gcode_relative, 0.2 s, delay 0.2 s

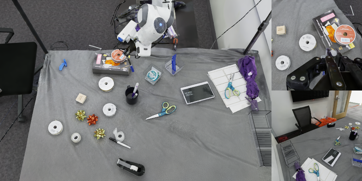R 428 -224 293, -18 -48 -86, -85 52 -11, 14. Camera 1208 -183 1381, -45 1 -90, 0 100 1

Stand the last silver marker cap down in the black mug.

G91 G1 X35.8 Y11.0 Z-10.3 A-2.2 B2.8 C3.9 S0.0
